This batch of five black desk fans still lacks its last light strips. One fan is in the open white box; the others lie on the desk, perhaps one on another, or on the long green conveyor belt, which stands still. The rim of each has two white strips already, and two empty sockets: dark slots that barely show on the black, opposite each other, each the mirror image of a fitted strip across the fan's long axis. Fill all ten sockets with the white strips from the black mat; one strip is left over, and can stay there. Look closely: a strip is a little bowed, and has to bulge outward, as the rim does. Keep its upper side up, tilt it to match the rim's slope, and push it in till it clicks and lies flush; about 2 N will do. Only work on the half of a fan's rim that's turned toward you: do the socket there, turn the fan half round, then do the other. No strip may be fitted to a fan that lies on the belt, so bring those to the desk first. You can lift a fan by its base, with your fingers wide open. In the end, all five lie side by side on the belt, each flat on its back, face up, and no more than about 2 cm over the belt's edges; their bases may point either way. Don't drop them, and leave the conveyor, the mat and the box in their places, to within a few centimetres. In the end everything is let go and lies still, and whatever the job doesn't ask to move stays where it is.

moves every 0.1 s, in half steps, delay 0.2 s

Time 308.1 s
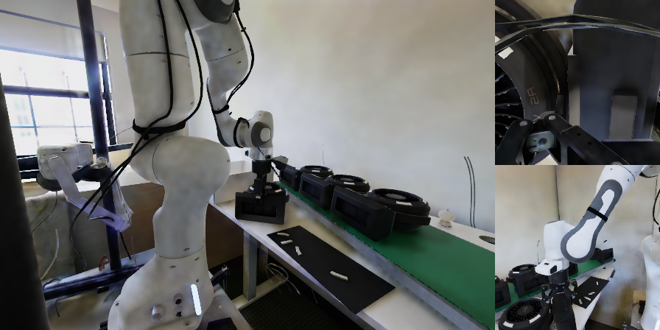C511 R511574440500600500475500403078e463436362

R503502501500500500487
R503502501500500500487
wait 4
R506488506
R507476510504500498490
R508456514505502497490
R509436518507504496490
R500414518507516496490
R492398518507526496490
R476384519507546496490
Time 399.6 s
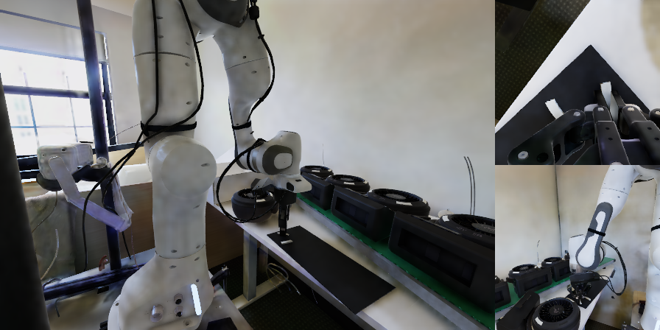C511 R529591409500600500528500596011e471437364

R499484498
R499470498
R492436502500494500490
R486404508499488498490
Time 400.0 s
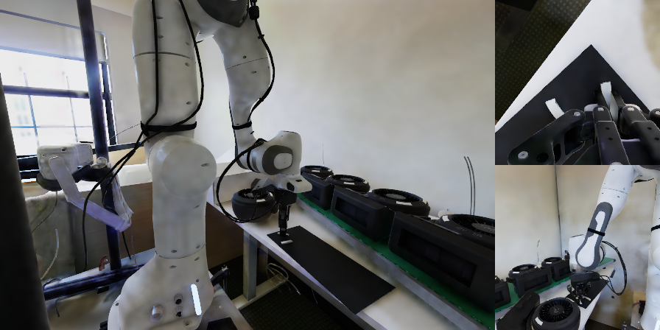C511 R529590408499600500527500596011e469437363

R472370520500472496490
R456346533502460495490
R437344552502440492490
R424350561502424490490
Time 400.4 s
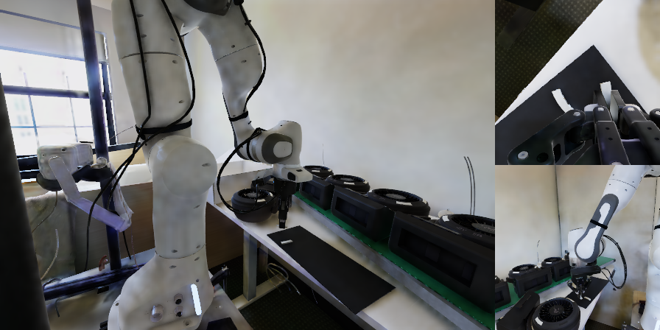C511 R526578410498600499516501599011e458436356

R409380571499408485490
R398408577497398481490
R389442577491388475490
R387468572487382471490
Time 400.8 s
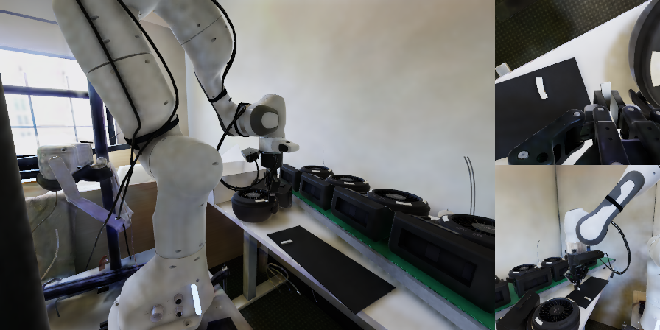C511 R514560421504600501473500596011e443437343

R389484568478380464490
R395490570476380459490
R407496581471386454490
R417502592468392453490
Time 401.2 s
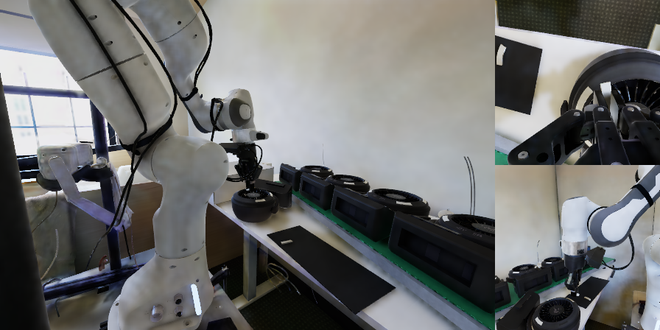C511 R495556432518598499423515562011e439439337

R438514592472412460490
R452526593474430468490
R472536574482456483490
R490540558488474490490
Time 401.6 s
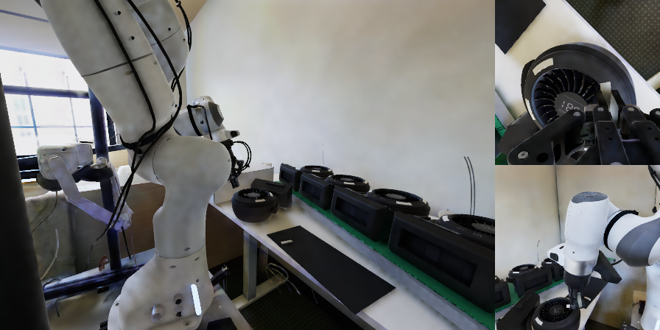C511 R484558441541591499410541515011e439439341

R503532544495490496490
R507524535
R504510532
R502500529507500496490
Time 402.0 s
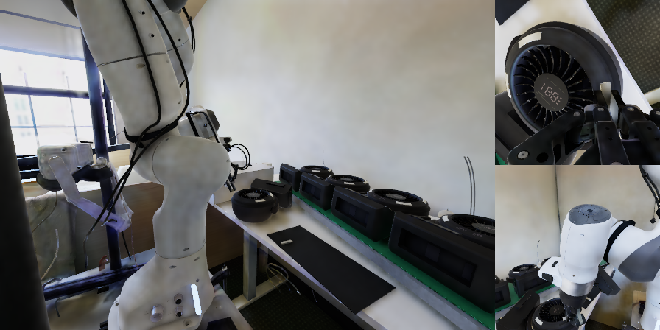C511 R483564445543590497410543501011e442437350

R499494528507500496490
R501492527506500494490
R502492524506502494490
R502492524506502494490
